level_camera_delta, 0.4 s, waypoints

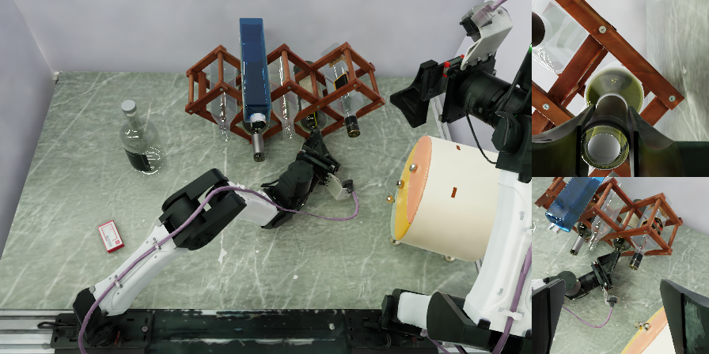R 263 496 469, -46 32 83, 88 1 48, 86. L 159 870 632, 55 4 84, -8 100 0, 28. Camera 949, 3 86 51, 100 -3 0

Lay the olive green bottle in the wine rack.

R500500500500500500501 L498514500497500502529
